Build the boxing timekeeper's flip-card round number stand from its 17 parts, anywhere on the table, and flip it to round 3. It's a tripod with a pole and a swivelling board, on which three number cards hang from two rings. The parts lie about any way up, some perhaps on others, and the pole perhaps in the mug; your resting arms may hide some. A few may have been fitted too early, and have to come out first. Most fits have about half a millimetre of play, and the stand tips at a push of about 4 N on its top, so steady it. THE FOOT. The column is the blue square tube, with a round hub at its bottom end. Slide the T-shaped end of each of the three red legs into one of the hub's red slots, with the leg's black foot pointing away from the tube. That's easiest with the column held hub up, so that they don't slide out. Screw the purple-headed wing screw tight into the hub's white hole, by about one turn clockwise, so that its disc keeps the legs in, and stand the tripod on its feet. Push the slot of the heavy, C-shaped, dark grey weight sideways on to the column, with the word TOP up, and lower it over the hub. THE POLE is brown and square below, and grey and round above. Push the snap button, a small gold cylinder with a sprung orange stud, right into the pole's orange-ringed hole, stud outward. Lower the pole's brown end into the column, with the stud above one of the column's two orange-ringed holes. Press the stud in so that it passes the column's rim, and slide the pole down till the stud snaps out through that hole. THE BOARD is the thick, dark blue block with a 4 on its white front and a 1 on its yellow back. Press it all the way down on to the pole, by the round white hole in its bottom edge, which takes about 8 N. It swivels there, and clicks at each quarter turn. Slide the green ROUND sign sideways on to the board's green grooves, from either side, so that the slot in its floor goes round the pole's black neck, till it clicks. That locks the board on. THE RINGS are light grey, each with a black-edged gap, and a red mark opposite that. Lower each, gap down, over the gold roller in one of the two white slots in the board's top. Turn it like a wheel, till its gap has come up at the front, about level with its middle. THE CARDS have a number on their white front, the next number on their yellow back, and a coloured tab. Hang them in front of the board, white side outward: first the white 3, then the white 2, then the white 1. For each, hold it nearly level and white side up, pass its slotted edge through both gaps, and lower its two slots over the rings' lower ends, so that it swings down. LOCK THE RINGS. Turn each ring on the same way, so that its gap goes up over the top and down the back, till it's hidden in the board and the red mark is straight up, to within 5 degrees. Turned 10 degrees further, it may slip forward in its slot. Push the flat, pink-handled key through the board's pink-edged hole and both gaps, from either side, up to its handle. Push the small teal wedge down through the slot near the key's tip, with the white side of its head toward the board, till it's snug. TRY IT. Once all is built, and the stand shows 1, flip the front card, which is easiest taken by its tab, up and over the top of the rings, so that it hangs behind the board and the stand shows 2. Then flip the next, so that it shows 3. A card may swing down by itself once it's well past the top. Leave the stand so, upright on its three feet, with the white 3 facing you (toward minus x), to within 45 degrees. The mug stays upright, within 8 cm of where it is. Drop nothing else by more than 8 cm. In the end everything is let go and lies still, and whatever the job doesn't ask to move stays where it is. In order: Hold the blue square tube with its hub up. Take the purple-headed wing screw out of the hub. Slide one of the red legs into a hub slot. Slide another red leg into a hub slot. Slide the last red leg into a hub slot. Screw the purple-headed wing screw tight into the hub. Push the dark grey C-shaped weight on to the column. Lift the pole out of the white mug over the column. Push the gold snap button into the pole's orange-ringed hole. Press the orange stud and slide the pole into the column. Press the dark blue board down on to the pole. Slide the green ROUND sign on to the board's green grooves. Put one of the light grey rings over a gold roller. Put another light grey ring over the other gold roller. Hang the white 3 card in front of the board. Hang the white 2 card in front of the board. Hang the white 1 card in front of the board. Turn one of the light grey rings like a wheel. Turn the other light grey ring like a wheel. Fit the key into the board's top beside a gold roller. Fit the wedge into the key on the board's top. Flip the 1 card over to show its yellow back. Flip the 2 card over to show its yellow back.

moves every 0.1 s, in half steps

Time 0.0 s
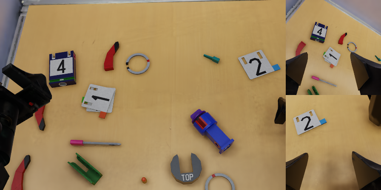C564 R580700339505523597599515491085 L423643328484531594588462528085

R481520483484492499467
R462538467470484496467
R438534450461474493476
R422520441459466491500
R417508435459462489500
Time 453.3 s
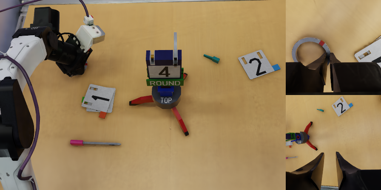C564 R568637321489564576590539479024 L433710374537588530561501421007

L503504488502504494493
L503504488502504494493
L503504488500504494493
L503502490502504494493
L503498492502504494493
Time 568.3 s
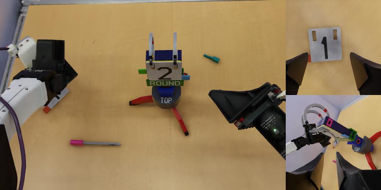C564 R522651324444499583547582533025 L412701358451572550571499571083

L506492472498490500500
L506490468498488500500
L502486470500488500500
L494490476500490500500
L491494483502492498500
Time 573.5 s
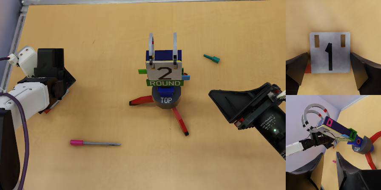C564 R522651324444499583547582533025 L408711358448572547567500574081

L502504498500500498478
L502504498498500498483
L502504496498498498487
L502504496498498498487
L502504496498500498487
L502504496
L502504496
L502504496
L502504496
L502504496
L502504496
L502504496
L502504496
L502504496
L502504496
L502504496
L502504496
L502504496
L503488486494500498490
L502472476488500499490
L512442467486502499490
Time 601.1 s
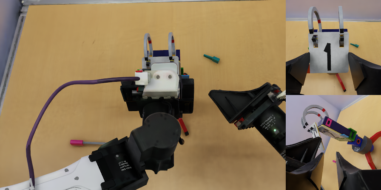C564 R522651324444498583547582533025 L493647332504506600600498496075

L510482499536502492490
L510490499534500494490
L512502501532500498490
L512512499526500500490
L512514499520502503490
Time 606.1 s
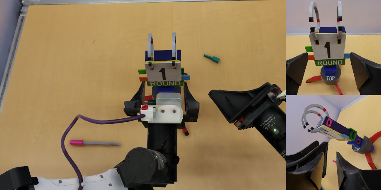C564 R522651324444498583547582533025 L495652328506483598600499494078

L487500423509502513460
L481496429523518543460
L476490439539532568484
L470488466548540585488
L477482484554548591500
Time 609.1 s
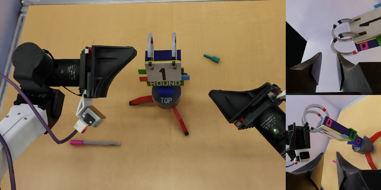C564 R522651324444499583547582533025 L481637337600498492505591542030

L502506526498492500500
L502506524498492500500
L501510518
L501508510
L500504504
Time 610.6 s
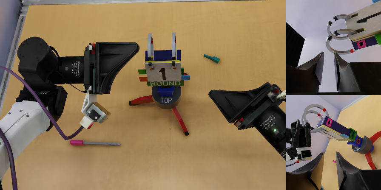C564 R522651324444499583547582533025 L483638340600499495503591542021

L520500503
L514498503
L516496503502498500500
L514492501
L512492499
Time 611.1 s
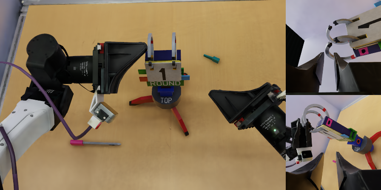C564 R522651324444499583547582533025 L487637340600499495503591542021

L512496499
L516498499500500498500
L514498499
L508498499
hold
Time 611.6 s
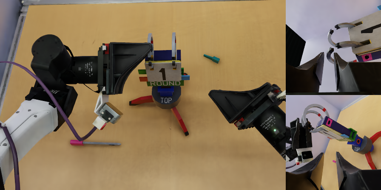C564 R522651324444499583547582533025 L489637339600499494504590543021

hold
hold
hold
hold
hold
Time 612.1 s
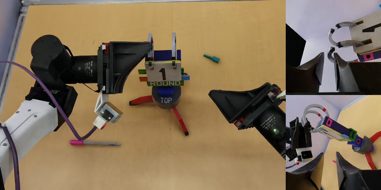C564 R522651324444499583547582533025 L489636339600498495504590543021

L500504502
L500504502
L500504500
hold
hold
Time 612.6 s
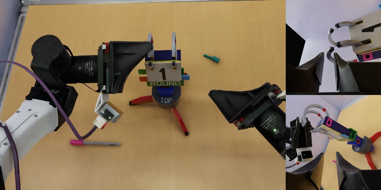C564 R522651324444498583547582533025 L489637340600498495504590543021

L500502500500500502479
L500502500500500502479
L500502500500500502487
L500498498502500500492
L500498498500500500492
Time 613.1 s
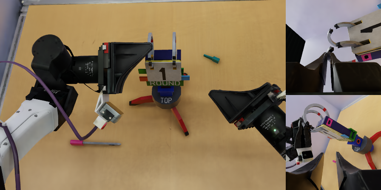C564 R522651324444498583547582533025 L489637340600498495503590543008

L500498500498500500492
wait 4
L498498504472502502492
L497496510446504504492
L495496512426504505492
L495496514418502506492
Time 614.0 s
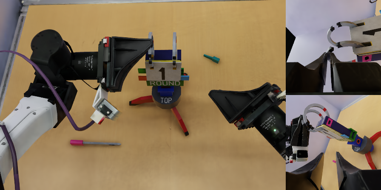C564 R522651324444498583547582533025 L490636341600499495502597524008

L497498512418502504492
L499498512418504504492
L497500514418504504492
L497500516418504504492
L497502518420504503492
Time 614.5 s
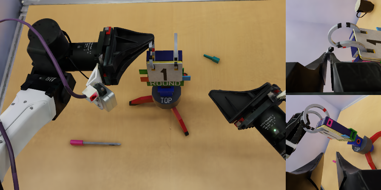C564 R522651324444498583547582533025 L490635344600499495500597477008

L495504518422504503492
L495504518422504503492
L495506518424504503492
L495506516424504503492
L495506514424504503492
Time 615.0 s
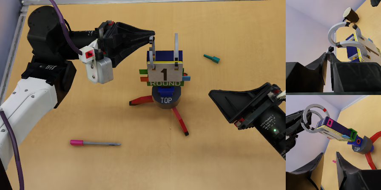C564 R522651324444499583547582533025 L491637348600499496499577436008

L495506512424504503492
L495508512424506503492
L495508512426506503492
L495508510426506503492
L495508508428504503492
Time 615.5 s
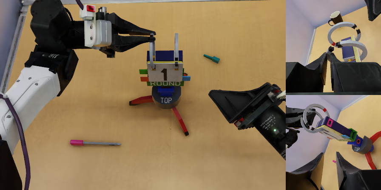C564 R522651324444499583547582533025 L491639350600499496497539408008

L494508506428504503492
L494508506428504503492
L492508507428504503492
L492508507432504503492
L492508505438504502492
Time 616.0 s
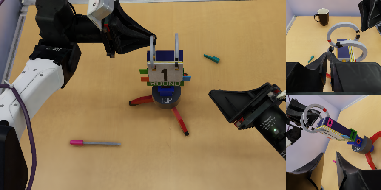C564 R522651324444499583547582533025 L491643351600499496496494400008

L492508507454504501492
L494510506470502500492
L494504506486502499492
L494500504
L494498506
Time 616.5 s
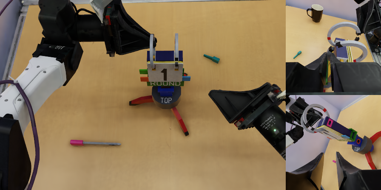C564 R522651324444499583547582533025 L491644351600500496496473404008

L492498507506502498492
L494498506508502497492
L492498507510502497492
L494496506510502497492
L494498506508502499492
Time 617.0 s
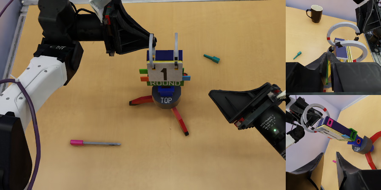C564 R522651324444499583547582533025 L491644352600499495494474403008

L494498504506500500492
L496498504
L498498504
hold
hold
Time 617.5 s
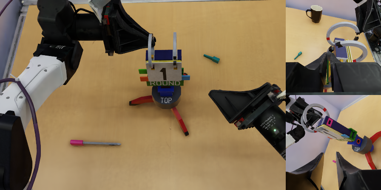C564 R522651324444498583547582533025 L491644352600499494494476403008

L498498502502500500518
L498500500500500500518
L498500500500500500516
hold
L504502498
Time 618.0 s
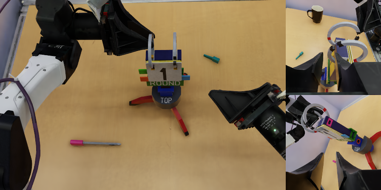C564 R522651324444498583547582533025 L490644352600499494494477403025

L504502496
L504502498
L482502499506502500505
L460502503512504499505
L446500532544502499500
L442502558570500497500
L458500563594498496500
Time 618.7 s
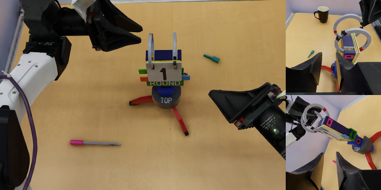C564 R522651324444498583547582533025 L482644358600499495494497400029

L476494556608500495500
L488486533616500496500
L492476523620500496500
L489474509622498496500
L486474499620498496500
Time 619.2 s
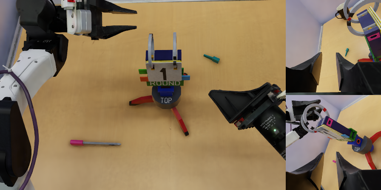C564 R522651324444498583547582533025 L480643365600499494495559419029

L485476481620496496500
L486470465620498496500
L487464449622498496500
L486464443620498496500
L489470429616496496500
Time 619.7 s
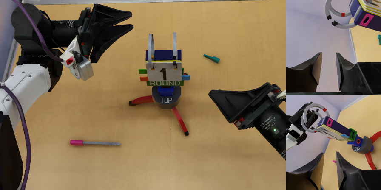C564 R522651324444498583547582533025 L478640359600499494499597475029

L495476420612496496500
L504482412594496498500
L514486409578496499500
L529498428544496499500
L540514445516500501500
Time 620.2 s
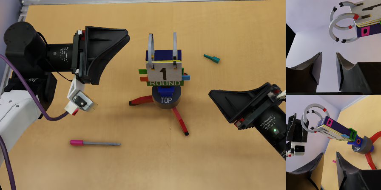C564 R522651324444498583547582533025 L479634344600499495502596529029

L536524471
L521526489490498503500
L508522493490496501500
L503518492490498501500
L503516490492500501500
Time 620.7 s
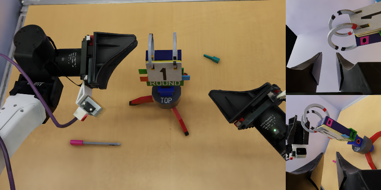C564 R522651324444498583547582533025 L482635342600500495502595530029

L505512490492500501500
L505510492492500501500
L503506492494500500500
L502498494
L500494496
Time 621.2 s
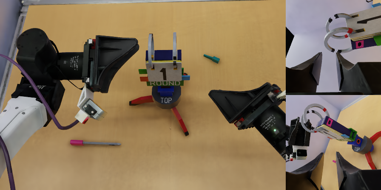C564 R522651324444498583547582533025 L482637342600500495501596526029

L500496498
hold
hold
hold
L512500501498500500491
L522498503498498500491
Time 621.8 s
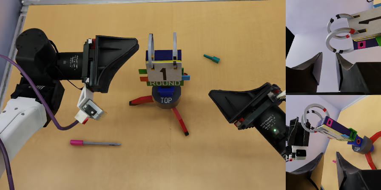C564 R522651324444498583547582533025 L483637341600500495502596526024

L528496504498498500493
L522496506
L517496509
L515496507
L516494505500500500500
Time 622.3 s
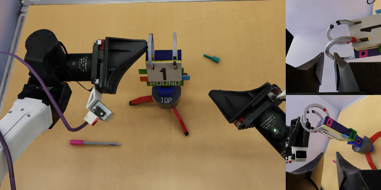C564 R522651324444498583547582533025 L487637340600500495501597525021

L518494505
L516494505
L511494507
L507492510
L503492510
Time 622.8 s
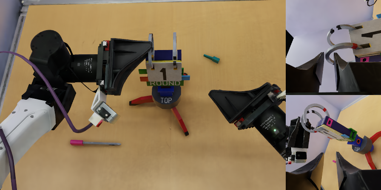C564 R522651324444498583547582533025 L490637339600500495501597525021

L503492510
L503492510
L503492510
L503492508
L503498508
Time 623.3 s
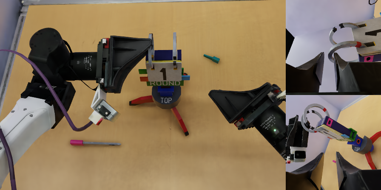C564 R522651324444498583547582533025 L490635340600500495502596526021

L500504506
L500508504
L500506502
hold
hold
hold
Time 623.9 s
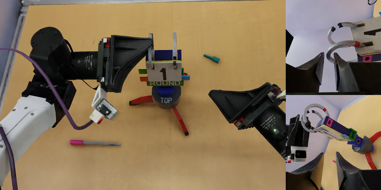C564 R522651324444498583547582533025 L490636341600500495501597525021

L500500500502502500479
L500500500502502500479
L500500500502502500487
L500498500502500500492
L498498500502500500492
L498498500502500500492
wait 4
L500500504474498502492
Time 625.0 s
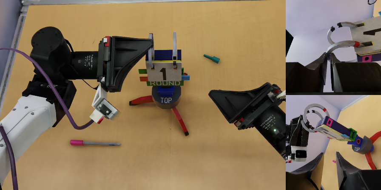C564 R522651324444498583547582533025 L490636341600500495501597525008

L503500510446496504492
L501498516426496505492
L497498518414496506492
L497500518412498504492
L497500518414498504492
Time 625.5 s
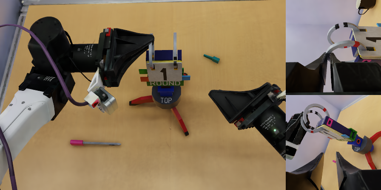C564 R522651324444498583547582533025 L490636343600501495499600492008

L499502516414498504492
L497502516414498504492
L495504516414498504492
L495504516416498504492
L495506514416500504492
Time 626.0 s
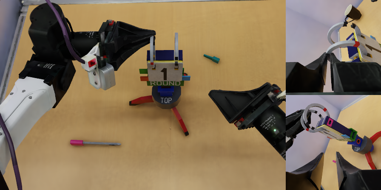C564 R522651324444498583547582533025 L491636347600501496497583444008

L495506512416500502492
L495508510416500502492
L494506506416500502492
L494506506418500502492
L494506506420502501492
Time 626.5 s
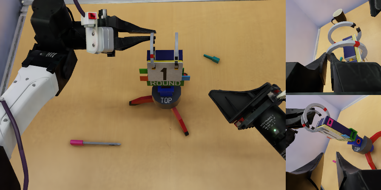C564 R522651324444499583547582533025 L491639351600501497497548412008

L494506504426502501492
L494504502432502501492
L494504500440500502492
L496502500446500502492
L494502500448500502492
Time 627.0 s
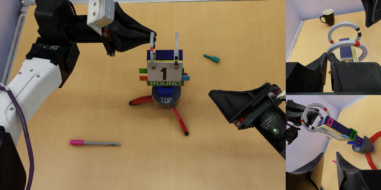C564 R522651324444499583547582533025 L491641352600501496496513401008

L494502498448500502492
L494504498448500500492
L494504498448502500492
L494506498450502499492
L496508498452502501492
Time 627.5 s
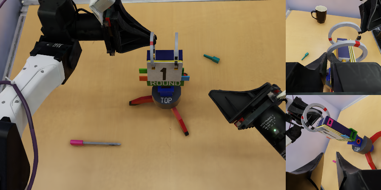C564 R522651324444499583547582533025 L491644353600501497497483402008

L496508498460500501492
L496508498466500500492
L494506498476500500492
L494504498486500501492
L496502498492502501492
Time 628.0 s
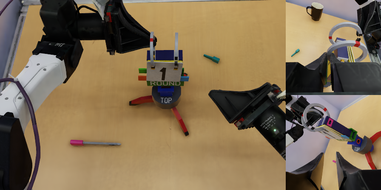C564 R522651324444499583547582533025 L491645353600501497497468405008

L496502498
L496502498
L496500498
L496500498
L496500498
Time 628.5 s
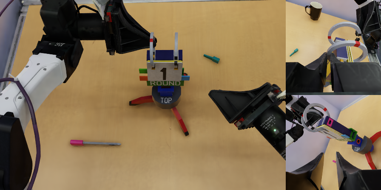C564 R522651324444499583547582533025 L491645352600501496496467406008

L496500500
L496500500
hold
hold
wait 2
L500498502502498500518
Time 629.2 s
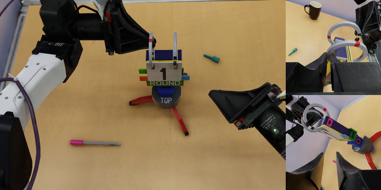C564 R522651324444499583547582533025 L491645352600501495496465406008

L500498502502498500518
L500498502502498500516
L500500500
L500498500
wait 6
R494502498514490477504 L478500496500502500500
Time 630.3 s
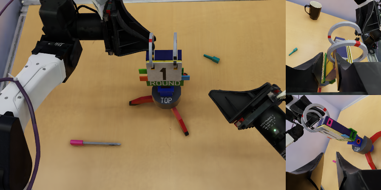C564 R522651324444499583547582533025 L490645352600501495496465406025

R490504497529482456500 L455502491500506500500
R488498503548474435500 L431506493490502501515
R491488511561468424500 L417512490482498501515
R493478517571466419500 L408520474454482505511
R495476516575464419500 L403526460430468507500
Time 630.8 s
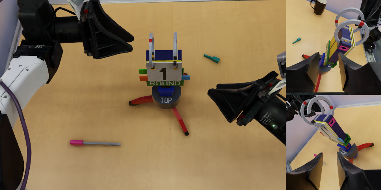C564 R521650325434498575563554556028 L478648355600501501502459409039

R495480512579464422500 L410528448412456510500
R497482512581464424500 L418536447407448512500
R499482512583466428500 L432550448401444513500
R501478514588466432500 L440564448397442513500
R501474514590466436500 L444570448393440513500
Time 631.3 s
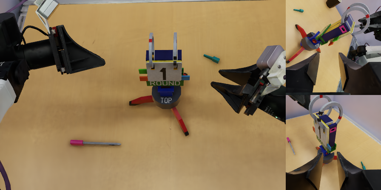C564 R522646329419498558558487580028 L460653346593518532533419451039

R501476514592466440500 L446566448393438513500
R501476512594466443500 L446564446395434513500
R499474510597466447500 L448566441397432515500
R499470510601466453500 L448568441399430517500
R497464512603464457500 L448570441401428519500
